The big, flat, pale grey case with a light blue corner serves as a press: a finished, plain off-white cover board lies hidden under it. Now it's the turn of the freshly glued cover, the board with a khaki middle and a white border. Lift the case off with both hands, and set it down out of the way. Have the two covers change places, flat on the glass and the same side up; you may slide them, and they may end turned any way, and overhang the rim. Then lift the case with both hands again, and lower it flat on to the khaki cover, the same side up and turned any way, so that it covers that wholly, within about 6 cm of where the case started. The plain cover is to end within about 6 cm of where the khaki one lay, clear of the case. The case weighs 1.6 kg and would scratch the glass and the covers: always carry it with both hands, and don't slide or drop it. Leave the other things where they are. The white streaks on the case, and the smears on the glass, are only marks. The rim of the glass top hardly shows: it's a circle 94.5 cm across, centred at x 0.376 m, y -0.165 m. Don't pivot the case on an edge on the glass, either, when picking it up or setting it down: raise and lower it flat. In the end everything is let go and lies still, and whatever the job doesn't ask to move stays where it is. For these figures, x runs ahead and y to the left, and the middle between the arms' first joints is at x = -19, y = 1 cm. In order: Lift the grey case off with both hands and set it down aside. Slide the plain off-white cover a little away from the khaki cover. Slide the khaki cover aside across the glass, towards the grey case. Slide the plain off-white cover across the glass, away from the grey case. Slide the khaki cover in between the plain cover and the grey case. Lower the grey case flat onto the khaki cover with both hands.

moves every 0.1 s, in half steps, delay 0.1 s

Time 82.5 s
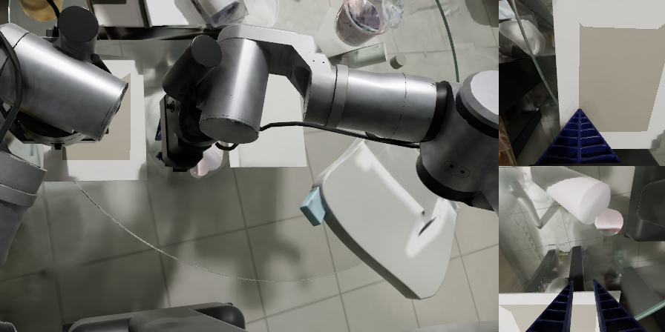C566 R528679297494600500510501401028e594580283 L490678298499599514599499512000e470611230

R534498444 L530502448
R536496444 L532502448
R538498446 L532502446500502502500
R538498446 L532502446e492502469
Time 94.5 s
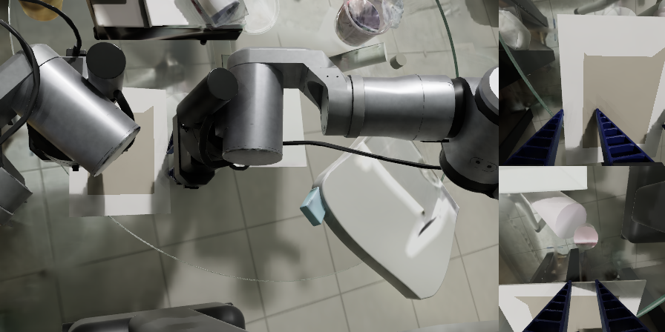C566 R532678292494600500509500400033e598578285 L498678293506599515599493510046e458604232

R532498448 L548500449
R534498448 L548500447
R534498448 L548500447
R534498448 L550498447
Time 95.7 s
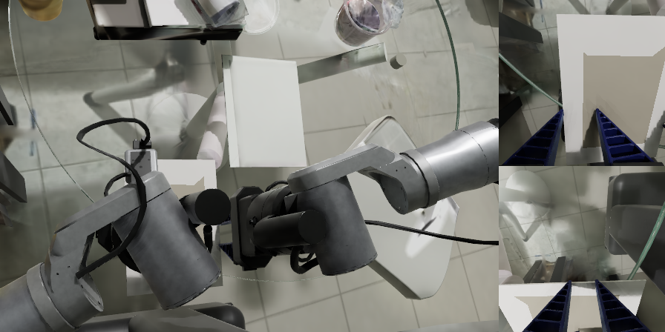C566 R555679262494600499509500400033e621580282 L521678263506599514599493510046e465611219

R511498479 L525498480
R509498483 L523498482e500500506
R505498484e517514487 L519498485e497498510
R503498490e517514485 L517496489
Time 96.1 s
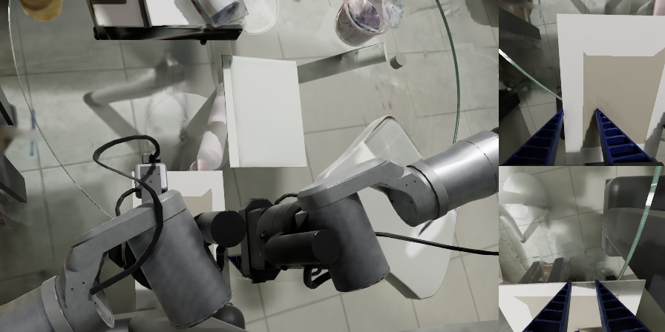C566 R559679258494600499509500400033e623581281 L525678259506599514599493510046e466612218

R501496490 L515498491
R498496494 L512498495
R498498494 L512498495
R501498492 L515496493
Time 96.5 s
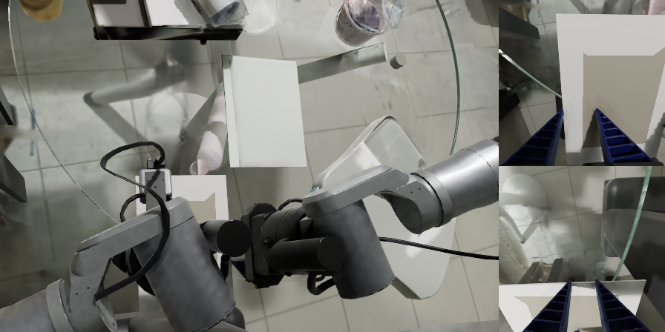C566 R560679257494600499509500400033e625583279 L526678258506599514599493510046e466612219

R503498490 L517496491e497498510
R500498494 L512498495e495496512
R496498500 L510498501
R494498502 L508498501
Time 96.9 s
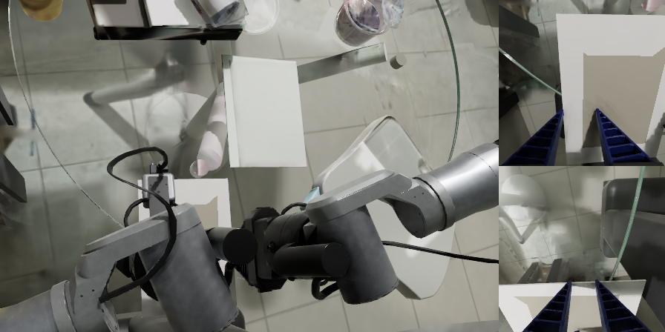C566 R561679255494600499509500400033e626583279 L527678256506599514599493510046e466612219

R494498502 L508496501
R494498502e504506494 L508496501
R494498502e504506494 L508498503
R494498502 L508498503
R494498502 L506498502
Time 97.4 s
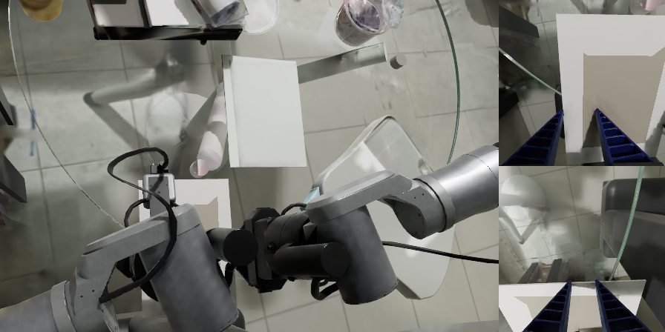C566 R561679255494600499509499400033e627584278 L527678256506599514599493510046e466612219

R494498502 L506498502
R494498504 L508498503
R494496504 L508498503
R494496502 L506498502
R494498502 L506498502
R494498502 L508498503e488490525
R494498502 L506498502e476480551
R494498504 L506498502e474472562
R494498504 L506498502e478470565
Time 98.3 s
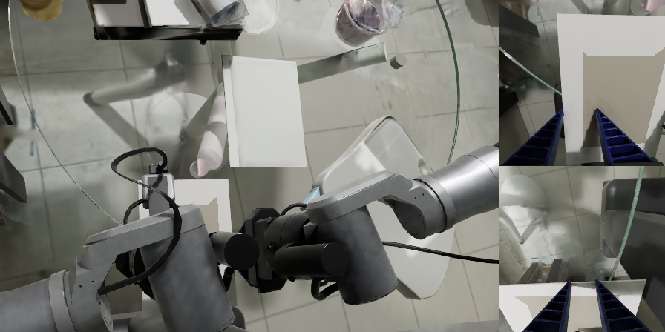C566 R561679255494600499509499400033e627584278 L527678256506599514599493511046e463609226

R494498502 L506496504e484468565
R494498502 L506496504e488466565
R494498504 L506498504e492468558
R494498502 L506498502
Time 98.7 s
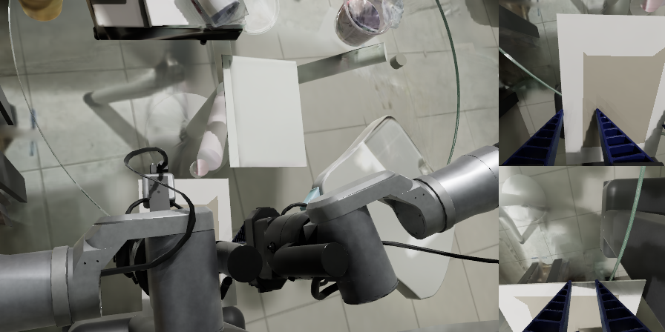C566 R561679255494600499509500400033e627584278 L527678256506599514599493510046e460604236

R494498502 L506498500
R494498500 L504498500
R494498500 L504498500
R494498502 L504498500
R494498502 L504498500
R494498502 L504498500
R494498500 L504498500
R494498500 L504498500
R494498502 L504498500
R494498502 L504498500
R494498502 L504498500
R494498500 L504498500
R494498500 L504500500
R496498502 L502500500
R500500502 L498500500
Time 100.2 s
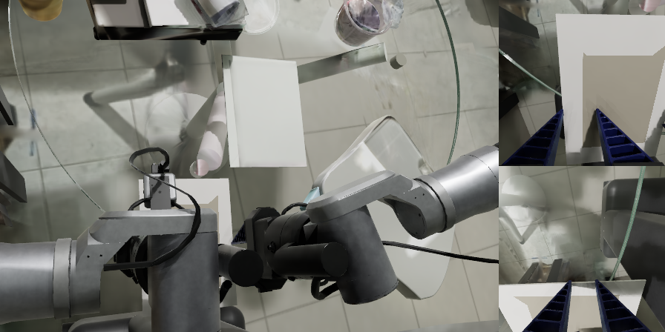C566 R561679255494600499509500400033e627584278 L527678256506599514599493510046e459602240

R504500502 L492500499
R508490503 L490492501
R512482505 L490484501
R524480532 L502482526
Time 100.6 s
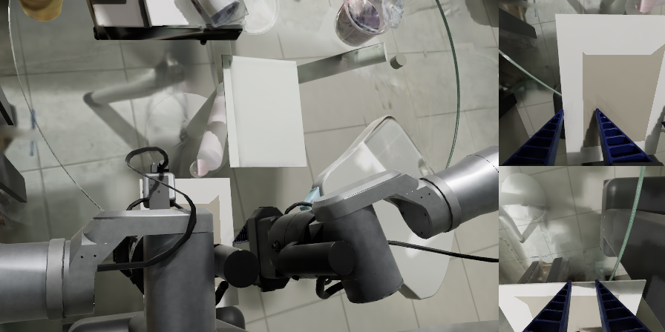C566 R562677256493600499509500400033e629582278 L528676256508599514599491509045e458601240

R536484557 L515486549
R534490556 L513492551
R534494556 L511496549
R540496561e532468496 L516496555
